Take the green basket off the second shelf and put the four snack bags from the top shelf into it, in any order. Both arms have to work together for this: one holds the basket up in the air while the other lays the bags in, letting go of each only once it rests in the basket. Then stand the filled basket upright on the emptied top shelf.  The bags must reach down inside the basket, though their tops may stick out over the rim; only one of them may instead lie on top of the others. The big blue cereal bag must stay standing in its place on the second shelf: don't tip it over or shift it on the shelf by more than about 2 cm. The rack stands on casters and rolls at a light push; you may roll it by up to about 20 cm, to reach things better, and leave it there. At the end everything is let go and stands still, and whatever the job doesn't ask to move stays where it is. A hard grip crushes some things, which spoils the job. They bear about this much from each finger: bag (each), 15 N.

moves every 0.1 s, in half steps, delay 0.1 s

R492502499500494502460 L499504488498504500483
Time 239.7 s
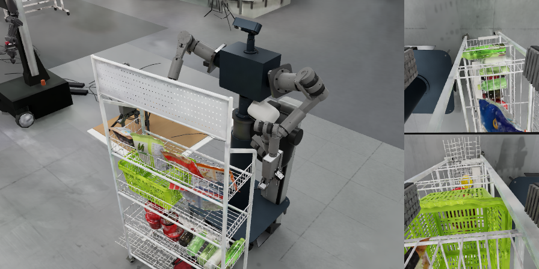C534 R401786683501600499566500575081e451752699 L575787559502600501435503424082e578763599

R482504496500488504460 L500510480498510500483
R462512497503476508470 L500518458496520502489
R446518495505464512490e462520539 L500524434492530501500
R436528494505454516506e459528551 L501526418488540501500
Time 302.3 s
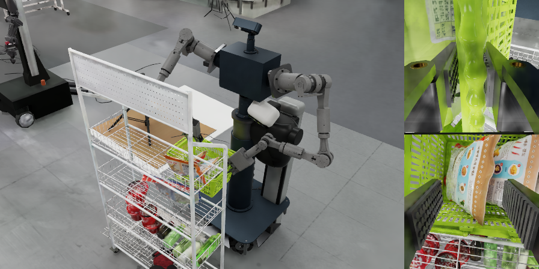C534 R488797668509593534585511448050e439739696 L529837653448579533565561456017e641773599

R501378424476508496500e503446464 L457508534
R498384413472506497500e505444466 L457508532
R495398403468504499492 L461510529
R489410397466502499492 L467508527
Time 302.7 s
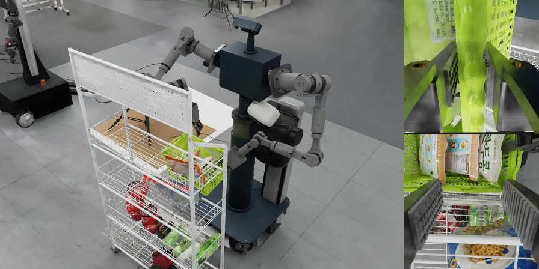C534 R488774654513597519582500443050e439728689 L521839659448579532566561456017e632777605

R485422396466500501494 L478504518
R483432394466498503500 L487502511498500500490
R482442392463496505500 L493502505
R480448392463496505500 L498500504e491496485
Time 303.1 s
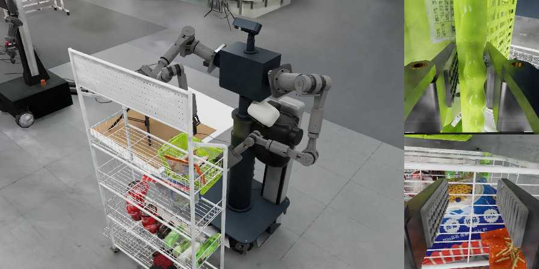C534 R485756628512599489583484446041e438714685 L516840663448579532566561456017e627778608

R477454394465494505500 Le494494481
R478458392465494505500e502492496
R478460390463494505500e506502499
R480464390463494505500
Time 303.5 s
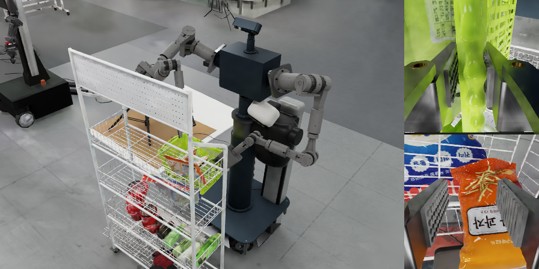C534 R480746603509592462586473456041e437710684 L516840663448580532566561456017e626778606

R480470390465494505500
R480472388467494505500
R482480390472494503500
R486488392474494502500 Le495496486
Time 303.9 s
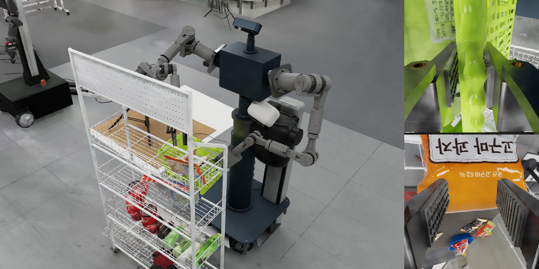C534 R476739580509580441589467468041e438710683 L516840663448580532566561456017e626778606

R492508405482496500500 Le495496486
R498524415488498499500
R504542430498500498500
R511556445506500497500
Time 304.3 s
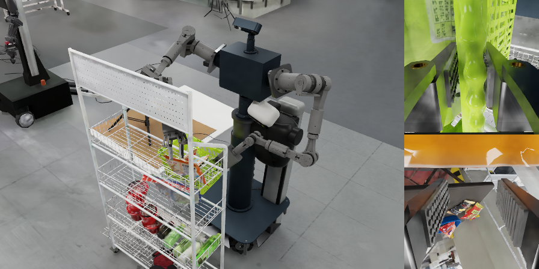C534 R473742556510570430590463477041e445710680 L516840663448580532566561456017e625777605

R516542475509500495500
R516528501511500493500e511472493
R519516532515500489500e488480501
R519512560521502490500
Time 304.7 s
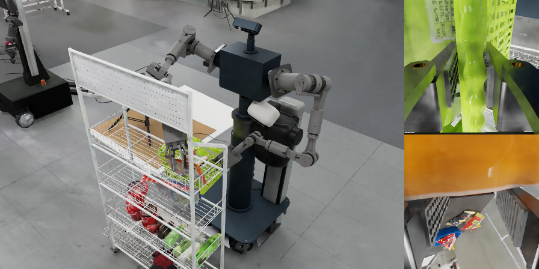C534 R477750553515575435588460474041e452705677 L516840663448580532566561456017e625777605

R520506570525506490500
R519504578529508489500 Le497496488
R517502576529508491500 Le495496488
R516498572529510491500
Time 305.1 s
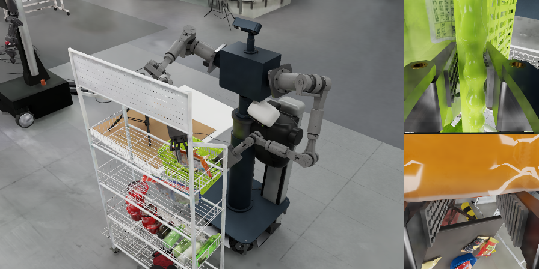C534 R481752567519584449584459463041e449704677 L516840663448579532566561456017e624777604

R510486549521510492531
R504476526510508495531
R497456514507512493522
R490438505507518491506
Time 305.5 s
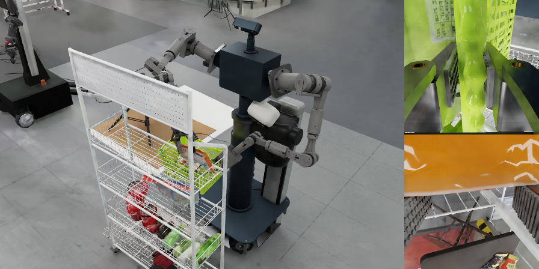C534 R483749580520590463577462449068e450699677 L516840663448580532566561456017e624777604

R495440508509532485500
R503450514514544481500
R506458519518556478500
R510464521522568474500
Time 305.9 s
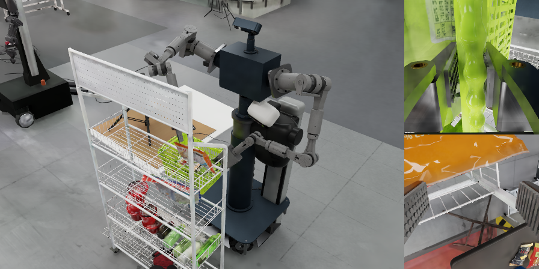C534 R483738582522591465559459430070e451692676 L516840663448580532566561456017e624777603

R514470525525578470500
R517472530527586466500
R518476528527580468500
R516480526527576470500 Le497496490
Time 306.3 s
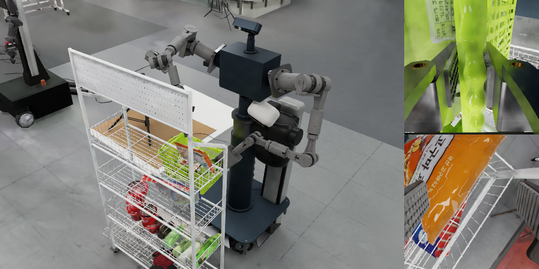C534 R485731588523593470488473405070e452689675 L516840663448580532566561456017e624777603

R514484521522562476500 Le497496490
R513488517516548481500
R509492511511532489500
R505496507507516495500
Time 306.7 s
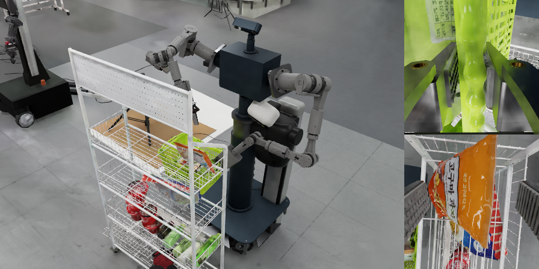C534 R488727593526593474444492418070e454688675 L516840663448580532566561456017e624776602

R504498504502508496500
hold
hold
hold
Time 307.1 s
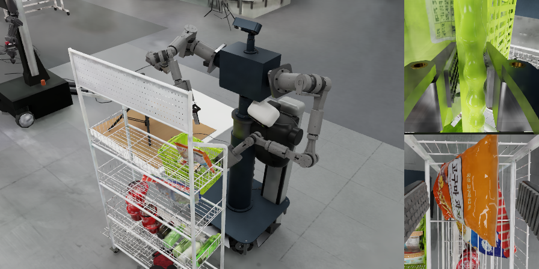C534 R489727593526593474439495421070e454689675 L516840663448580532566561456017e624776602

hold
R498512496
R499524492
R499552484504502498500
R498578478506504497500
R503588484509502493500
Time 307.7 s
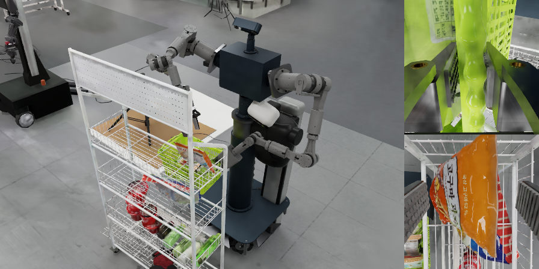C534 R489734590528593475438497421070e455692675 L516840663448580532566561456017e623776602

R509592487511502491500
R516572501511502491495
R525550516511500491495
R533522535509498495495
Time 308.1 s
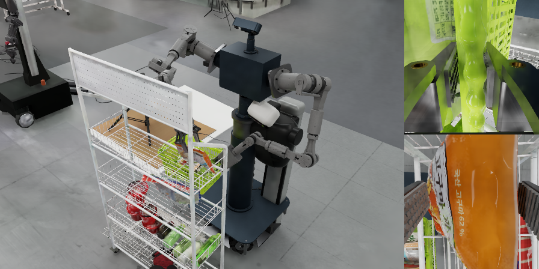C534 R490752589532593481437507423068e457697674 L516840663448580532566561456017e623776602

R540498552506498497495
R540492552500498498495
R538492550498498502495
R529496537498498502495
